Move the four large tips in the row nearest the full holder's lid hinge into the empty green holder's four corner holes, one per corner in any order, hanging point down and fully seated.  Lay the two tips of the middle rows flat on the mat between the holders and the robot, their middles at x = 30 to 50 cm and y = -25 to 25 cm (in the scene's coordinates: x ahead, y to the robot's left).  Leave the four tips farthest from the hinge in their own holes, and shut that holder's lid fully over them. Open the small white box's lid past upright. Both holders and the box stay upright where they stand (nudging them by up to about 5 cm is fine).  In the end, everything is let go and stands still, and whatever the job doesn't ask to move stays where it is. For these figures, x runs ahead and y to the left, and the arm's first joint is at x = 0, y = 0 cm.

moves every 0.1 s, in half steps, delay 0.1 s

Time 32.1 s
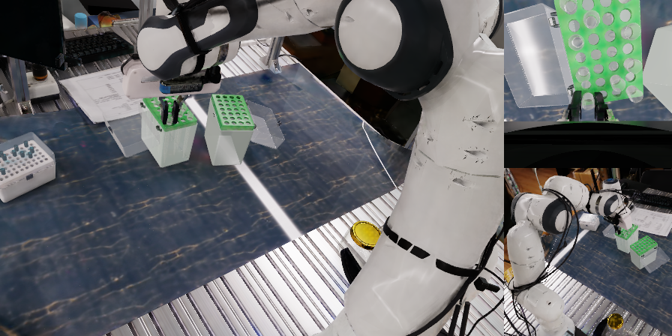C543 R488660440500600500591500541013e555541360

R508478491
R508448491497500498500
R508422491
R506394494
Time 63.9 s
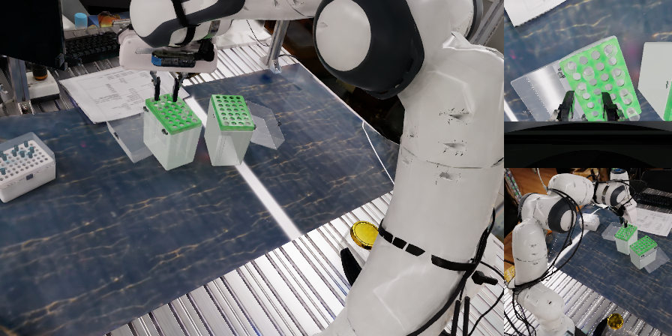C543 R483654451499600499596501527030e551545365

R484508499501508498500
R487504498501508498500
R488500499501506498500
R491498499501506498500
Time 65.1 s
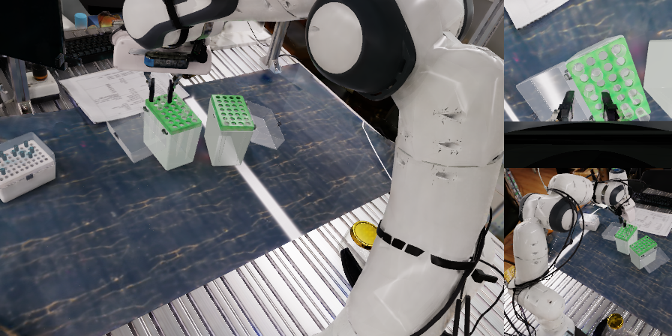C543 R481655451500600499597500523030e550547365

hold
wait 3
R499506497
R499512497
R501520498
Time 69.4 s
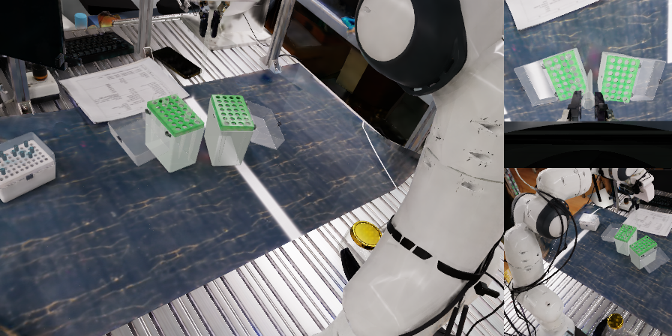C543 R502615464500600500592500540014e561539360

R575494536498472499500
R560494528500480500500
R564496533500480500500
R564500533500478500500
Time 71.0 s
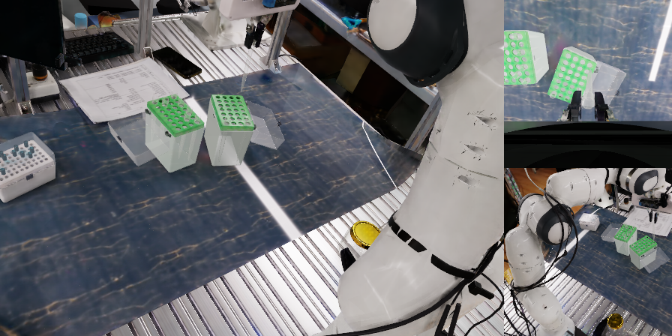C543 R526623474501600500577499563014e567539363

R499514516
R499508516
R496502517
R496500517
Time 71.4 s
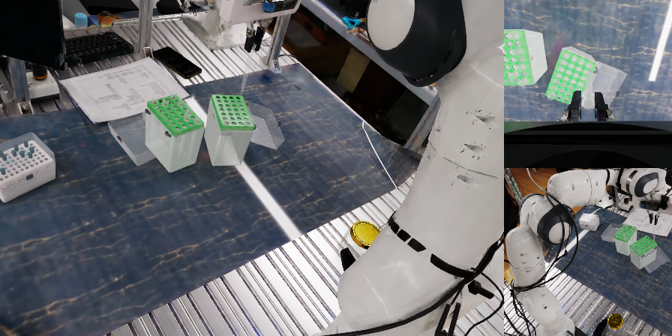C543 R527625474501600500577499564014e567539363

R496500517
R494500516
R494498513
R492498512
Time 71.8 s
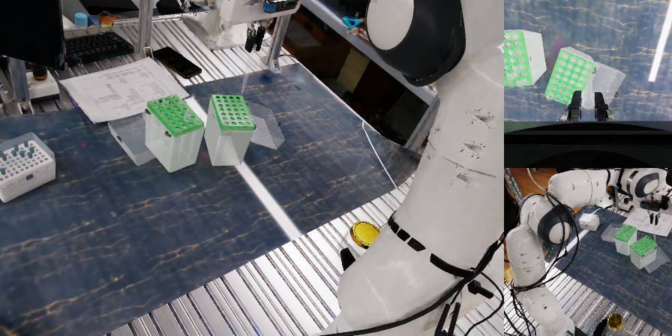C543 R527625475501600500577499564014e567540364

R493498507
R496498502
hold
R501498496
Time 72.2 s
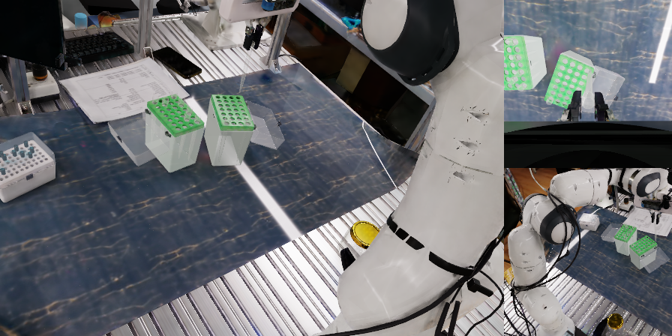C543 R526625477500600500577500563014e566540365

R502498494
R502498494
R501498496
hold
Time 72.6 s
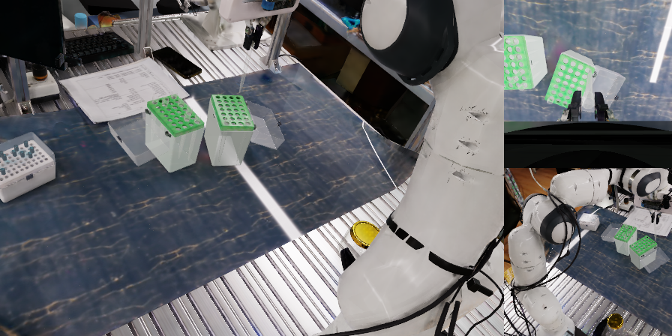C543 R526625477500600500577500563014e566540365

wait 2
R500500493
R498500489
R498506489
R498512489
R498516489
R498516489
R497514491
R496512492
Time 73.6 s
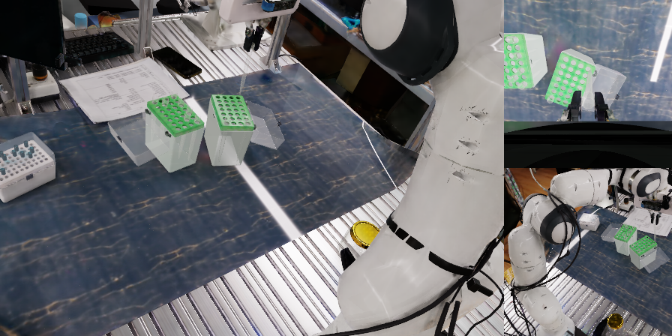C543 R526626476501600499577500563014e566540365

R496510492
R496510492
R494510494
R496508495
R496504495
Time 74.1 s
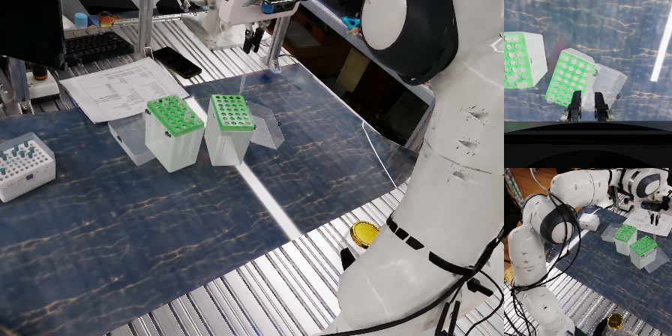C543 R526627476501600499577500563014e566540365

R498500496
R499496497
R501494496
R502494497
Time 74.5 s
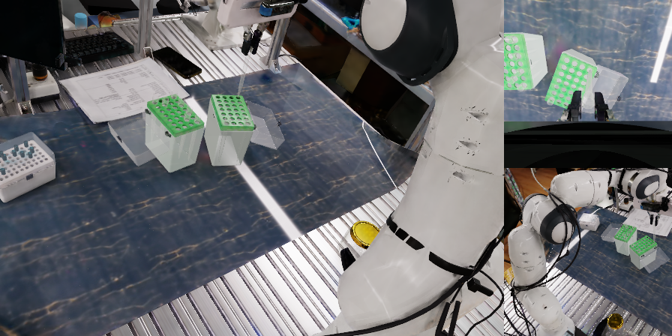C543 R526628476500600499577500564014e566540365

R502494497
R502496497
hold
hold
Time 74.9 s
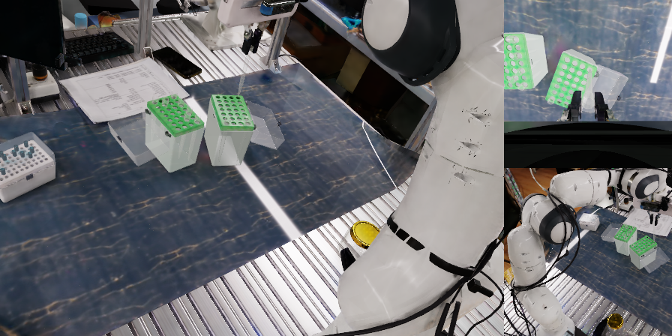C543 R526627475500600500577500564014e566540364

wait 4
R500504500
R500508500
R501512498
R501518498
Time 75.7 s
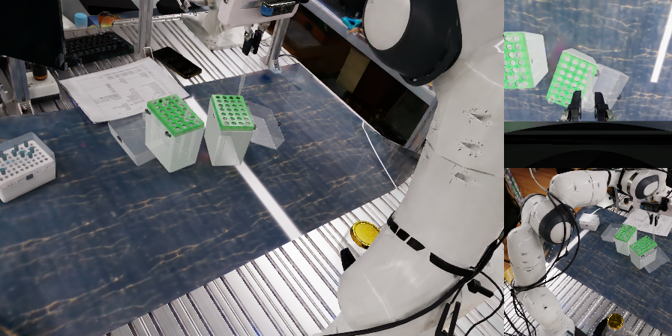C543 R526627475500600499577500563014e566540364

R501516498
R500512500
R499506502
hold
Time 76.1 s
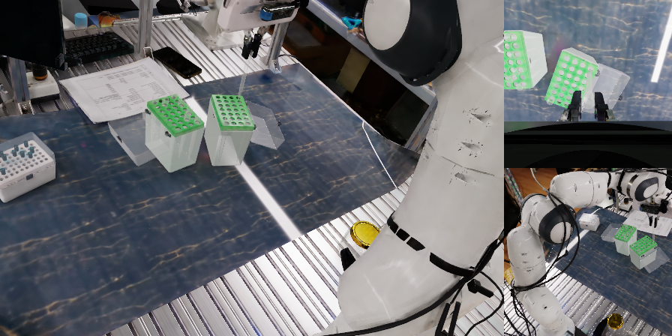C543 R526629474500600499577500563014e566540364

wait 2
R499508504502498501500
R498518506
R499540509
R499562509502498501500
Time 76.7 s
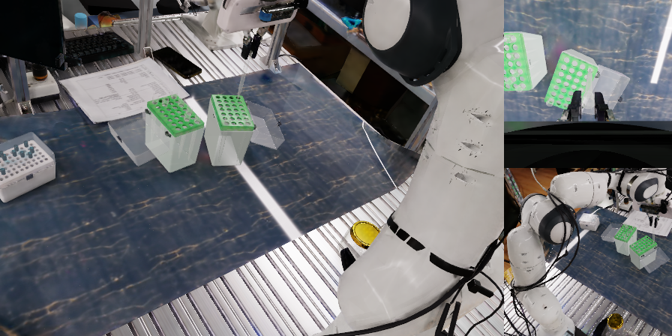C543 R526630475500600500577500563014e566540364

R499584512
R499598512
R499602512
R498594513
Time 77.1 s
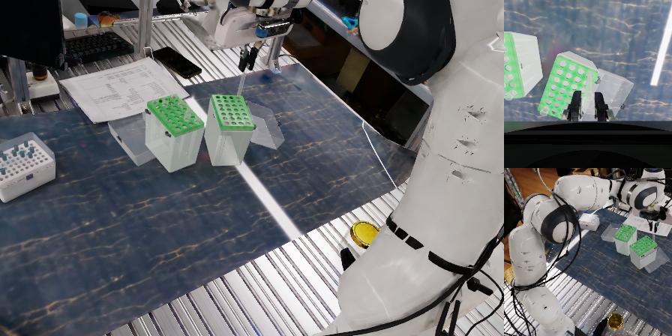C543 R526640475500600502577499563014e565541366

R498578513
R499562512
R499550512
R499542509
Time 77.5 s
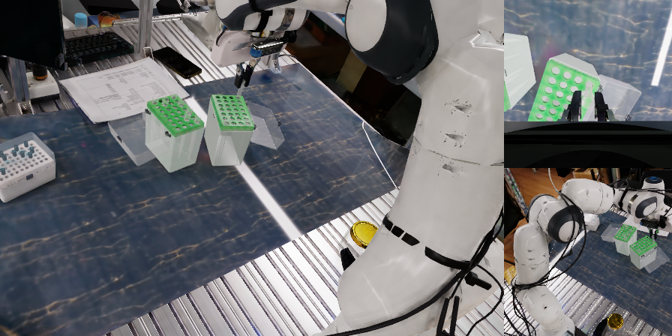C543 R526651475500600501577499563014e563544370

R499536509
R500532507
R500528507
R500528507
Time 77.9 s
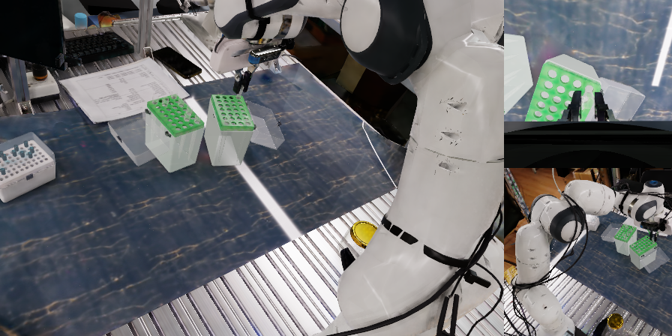C543 R526655475500600502578499563014e563545371

R501528506497498501500
R501530506
R501526506497498501517
R500520507497498501517
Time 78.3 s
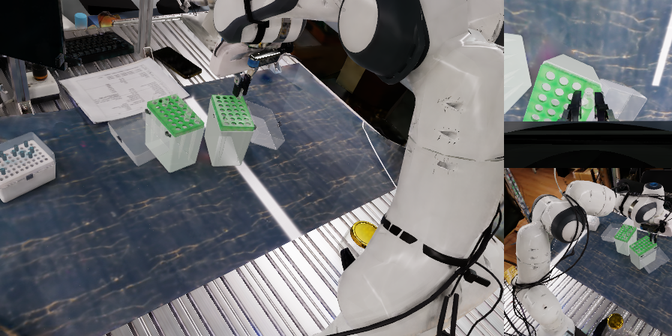C543 R526657475501600501578499563016e562546372

R500516507497498501511
R499512509
R499512509
R499512509
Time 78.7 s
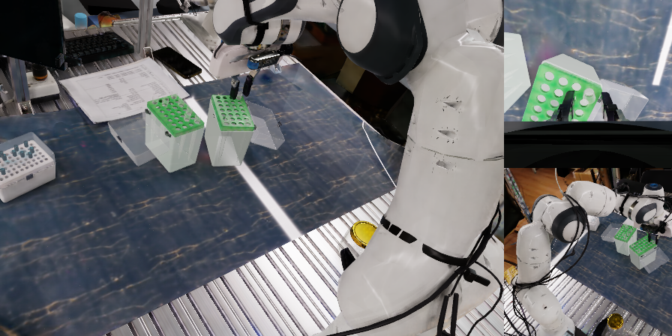C543 R527658475501600501578499563030e562546372

R499510509
R498508511
R498502511
R496500509
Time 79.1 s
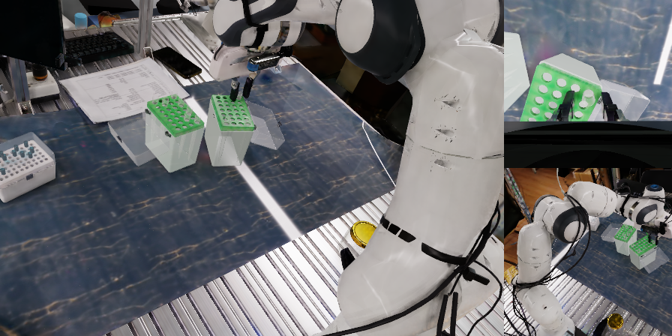C543 R527660475501600500578500563030e562547373

R497498505
hold
hold
R502498497
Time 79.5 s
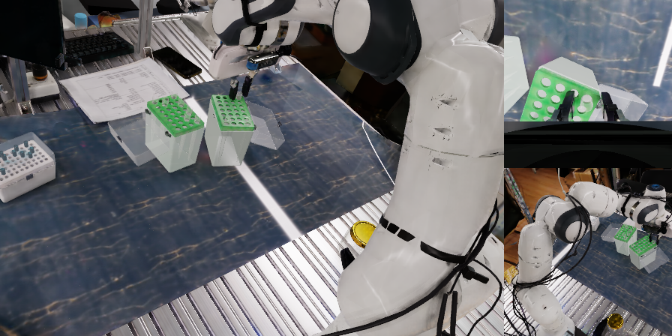C543 R526660477500600500577500564030e562547374

R503498495
R503498495
R502498497
R502498497
R502498497
hold
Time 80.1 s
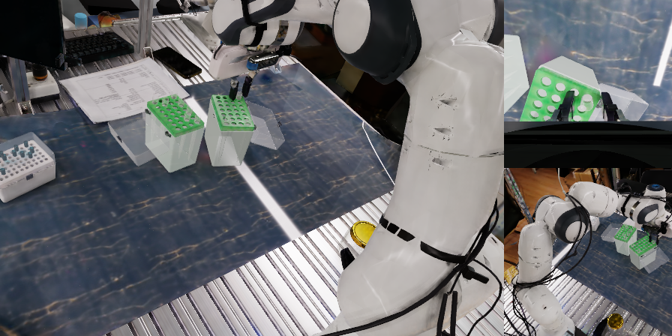C543 R526660476500600500577500564030e562547374

hold
R501486498
R501474498
R490452493500496500500
R479434488500494500500
R453438476502488501500
R431450466502482501500
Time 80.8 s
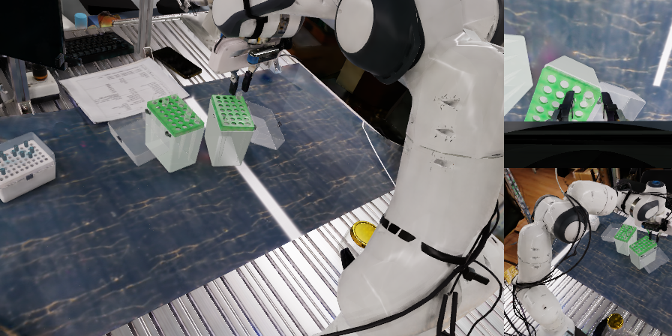C543 R525655476500600499576500565030e562546373

R429468462501480498500
R424484459501478498500
R423494460502476497500
R422498462502474497500
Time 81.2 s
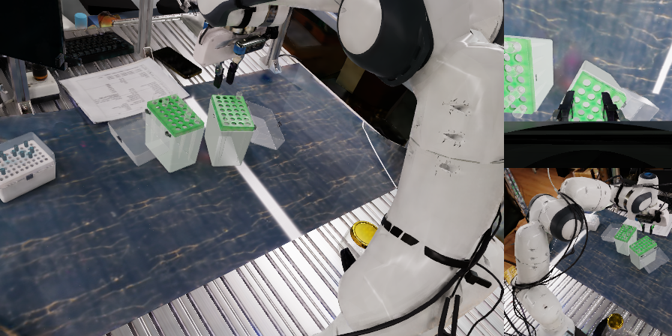C543 R513650471498600499569502572030e561545370

R419498463503474495500
R416496463503474495500
R419498467504474493500
R419500470504472493500
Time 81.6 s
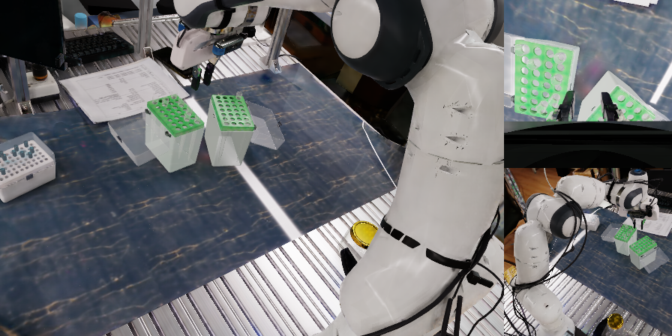C543 R500650464497600498560503580030e558545368

R421504474506474492500
R428508478506476492500
R447510489506480492500
R456516494506484492500
